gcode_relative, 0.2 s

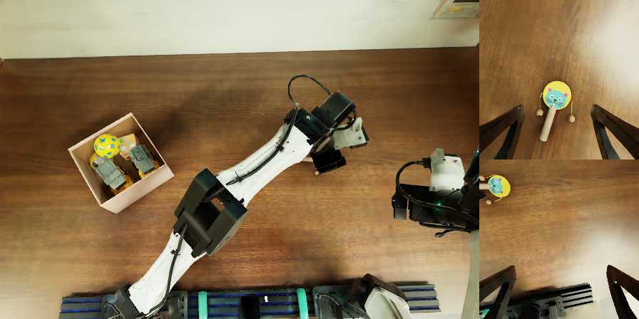R 193 -353 196, 26 -14 -96, -15 -98 10, 95. L 357 -222 86, 10 -51 -86, -98 -21 1, 73. Camera 71 25 792, 36 -1 -93, -3 -100 0

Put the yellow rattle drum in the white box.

T2 G91 G1 X-0.1 Y-1.3 Z-14.5 A0.1 B0.1 C0.7 S73.5
